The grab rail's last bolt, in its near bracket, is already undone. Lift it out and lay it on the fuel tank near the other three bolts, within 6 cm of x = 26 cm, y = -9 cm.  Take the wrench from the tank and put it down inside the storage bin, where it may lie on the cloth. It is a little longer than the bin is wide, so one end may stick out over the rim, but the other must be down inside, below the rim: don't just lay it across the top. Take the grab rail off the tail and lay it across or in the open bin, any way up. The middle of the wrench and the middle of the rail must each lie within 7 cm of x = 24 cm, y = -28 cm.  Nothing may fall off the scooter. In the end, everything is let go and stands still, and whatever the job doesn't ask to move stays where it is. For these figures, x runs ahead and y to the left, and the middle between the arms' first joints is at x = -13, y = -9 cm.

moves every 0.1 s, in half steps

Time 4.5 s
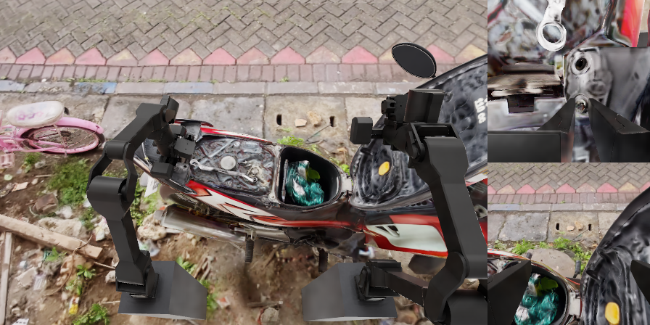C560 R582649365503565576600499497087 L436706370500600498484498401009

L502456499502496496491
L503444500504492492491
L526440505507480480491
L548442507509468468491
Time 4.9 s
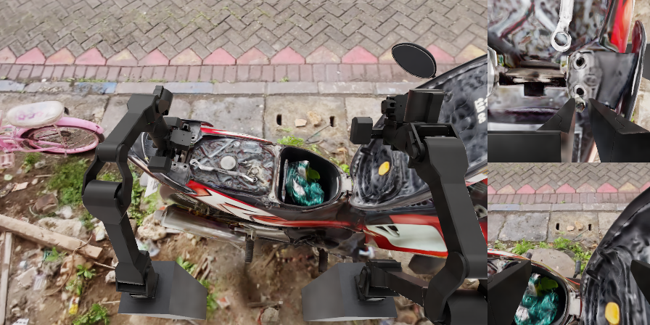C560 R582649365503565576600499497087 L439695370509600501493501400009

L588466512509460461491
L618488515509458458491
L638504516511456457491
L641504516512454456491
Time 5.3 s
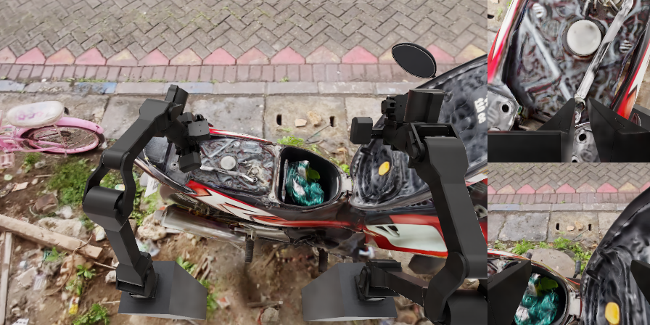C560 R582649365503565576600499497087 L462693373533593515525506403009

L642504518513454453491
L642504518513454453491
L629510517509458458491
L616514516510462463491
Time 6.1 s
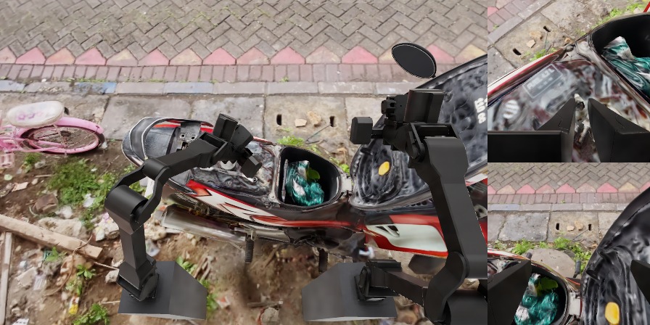C560 R582649365503565576600499497087 L500704378554573543563499422009

L505540506
L503530500
L500512500
hold
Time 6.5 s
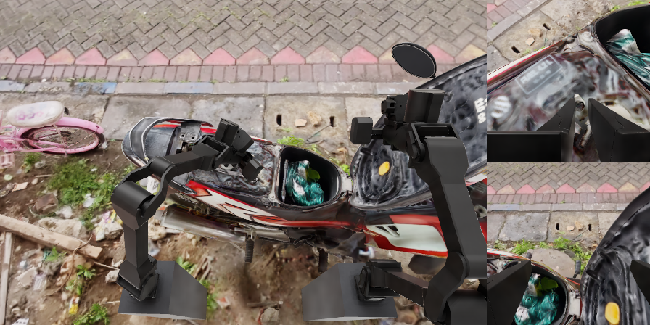C560 R582649365503565576600499497087 L500710379553573542563499422009

hold
hold
hold
R500500500500500500460 L500500500500500500540
R500500500500500500460 L500500500502500499540
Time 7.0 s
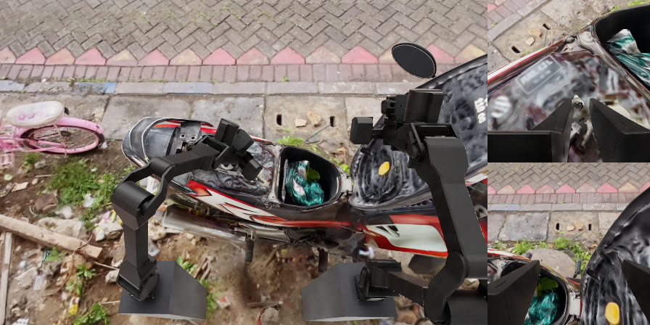C560 R582649365503565576600499497072 L500709379553573542563499422014

R500500500500500500461 L500500500500500500540
R502500499500500500483 L500500500500500500539
R487504499499496498505 L497486500501496502521
R474508499496492498500 L494474495501492504510
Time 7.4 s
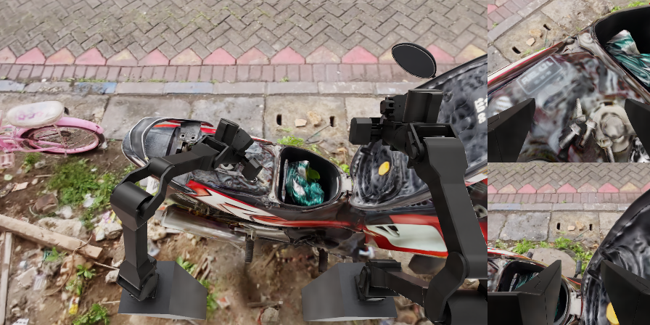C560 R580649365501565576600499499033 L500708379553573543564500423077

R444520499492480493500 L481438491499484508500
R422526498488472491500 L466414488498474514500
R393538496485460486500 L429410490497466517500
R380542496482456486500 L394424494497462520500
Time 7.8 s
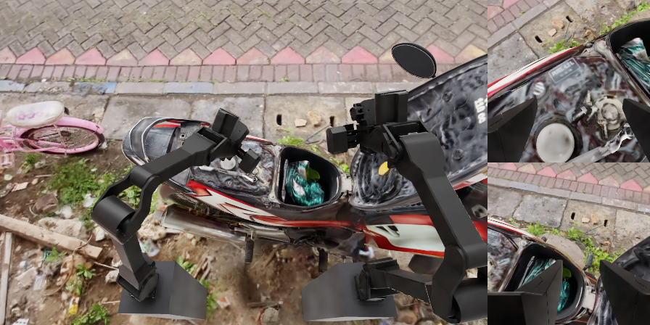C560 R563655364490572569597493521032 L490692377536578551577506436075

R373544496481454484500 L370444499497462520500
R373542496481454484500 L364456501497462520500
R373544496482454486500 L361462500497464520500
R373544496482454486500 L361464500497464520500
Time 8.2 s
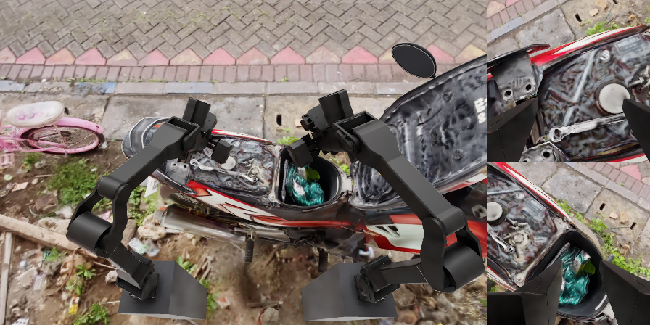C560 R541663363480581556586488549032 L467684377514582555588515455075

R373544496481454484500 L361466500499464518500
R373544496483454483500 L360474501499464518500
R375544495482454486500 L358482502496464518500
R373544496482454486500 L358490502497464520500
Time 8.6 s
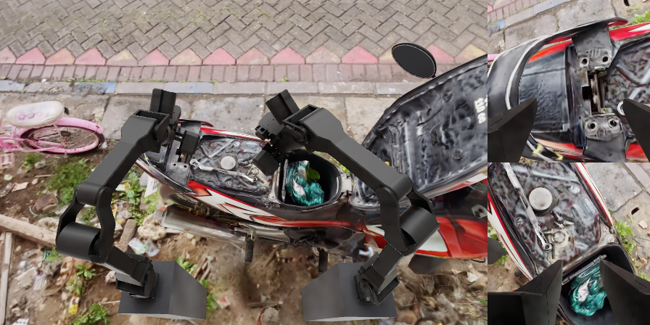C560 R512674362473590534562488578032 L435677378487583554594528480075

R383560496481452484500 L371500503497468517500
R390574499481450484500 L385508502499472516500
R418582503482456486500 L420510502498480511500
R441582504485462489500 L451508501498488507500
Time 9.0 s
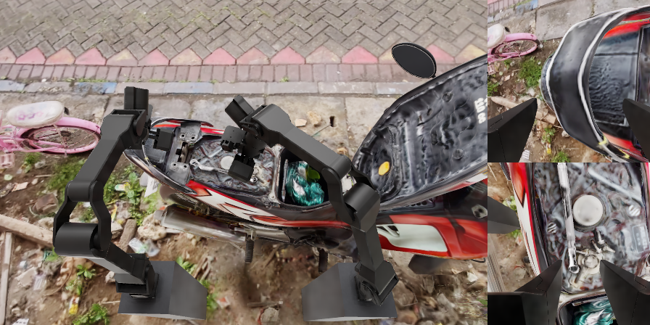C560 R493689361475596514533495594032 L415678378470582549593537496075

R468560504490474493500 L481506501
R482538503494484495500 L494500502
R494516502498494497500
R497504500
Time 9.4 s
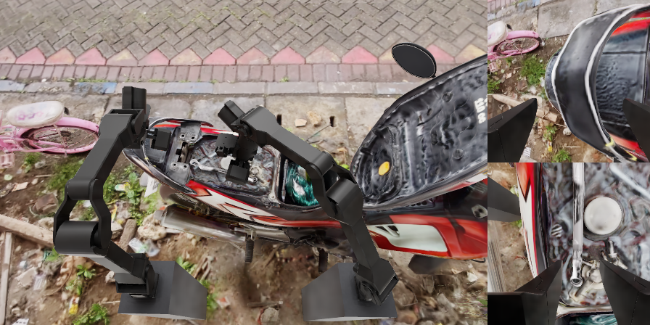C560 R490696362477597507524498597032 L413679378469582548593537497075

R500500500
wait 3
R497510502 L494512505501500504500
R498522504 L489520513502500509500
R495548506500502500500 L481534521501500512500
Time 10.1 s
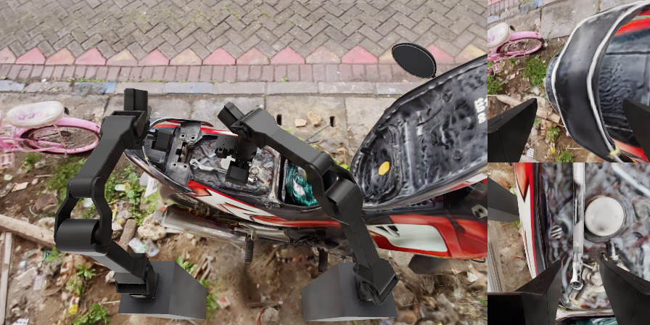C560 R490699362477597508524498597032 L412682380466580549591540497075

R493566508500504500500 L477540527499500513500
R491564504 L481538524499500508500
R492554503 L485528521
R492538503 L489524515
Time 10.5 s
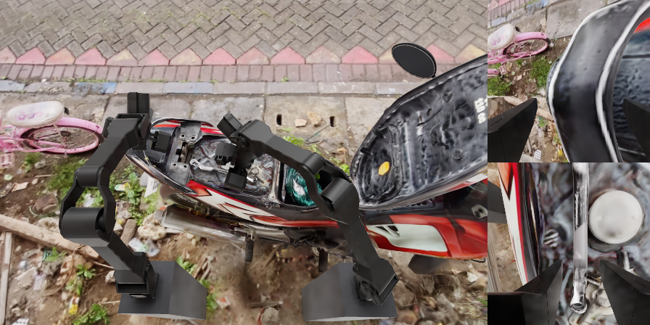C560 R489709363477597508525498597032 L409688384462579548589545497075

R494534502 L489522513
R494528502 L495514506
R494526505 L498506501
R497514502
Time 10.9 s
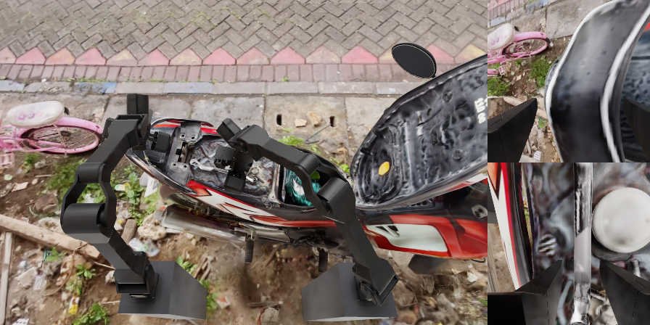C560 R487715364477597508525498597032 L407691386462579548589545497075

R500506500
hold
hold
R500500500500502500468 L500498500501500502460
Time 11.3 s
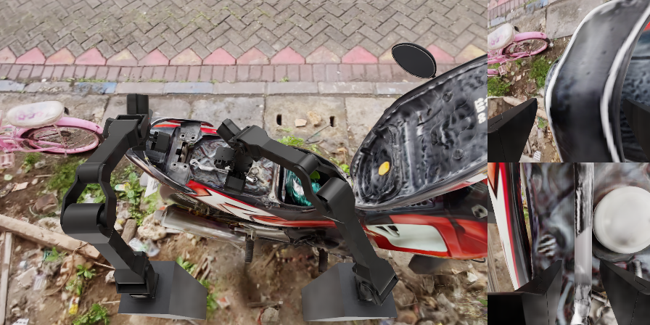C560 R487716364477597508525498597025 L407691386462579548589545497068

R500500500500502500468 L500500500501500502460
R501500502500502500482 L500500500500500500460
R499500498500500500490 L500500500500500500460
R500500500500500500490 L500500500500500500460
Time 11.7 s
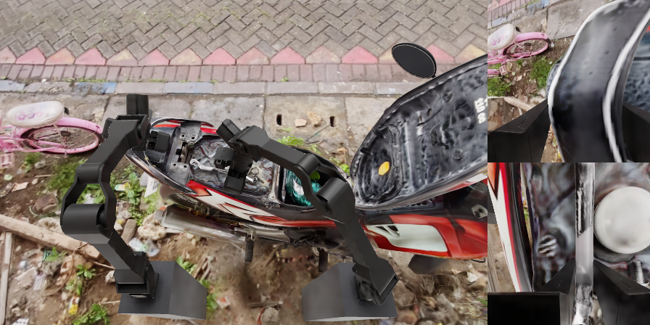C560 R487716363477597508526498597011 L407691386462579549589545497048

R500500500500500500490 L500500500500500500460
R501486502
R500474500
R506446501
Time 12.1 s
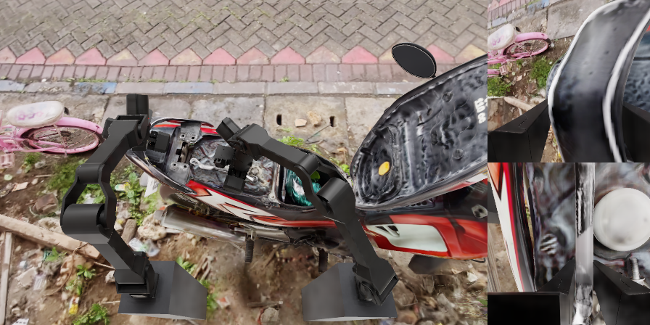C560 R488713363478597508526498597011 L407691386462579549589545497048

R511420502501502502490
R541430502504508505490
R567450503503514508490
R601486506504520509490
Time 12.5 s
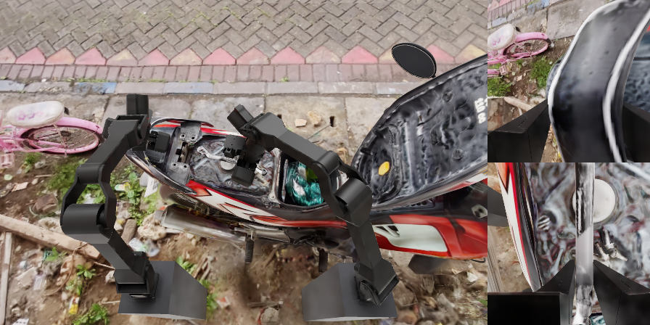C560 R498701364475596511532497595011 L407691386462578549589545497048

R621498506507524512490
R630510504507526512490
R632510505507526512490
R631506506508526514490
